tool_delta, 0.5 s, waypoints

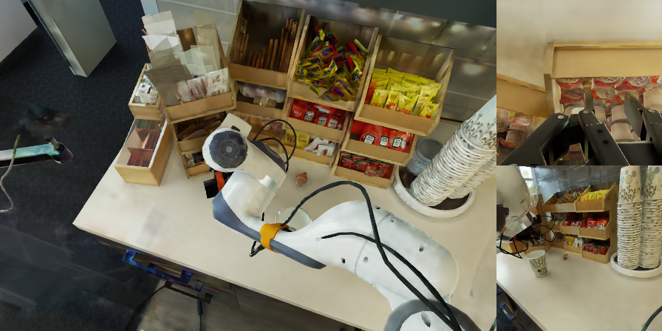R -99 758 500, -17 83 53, -95 0 -30, 36. Camera 841, -1 86 52, 100 1 0

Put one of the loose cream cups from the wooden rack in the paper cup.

R506504549500492499499
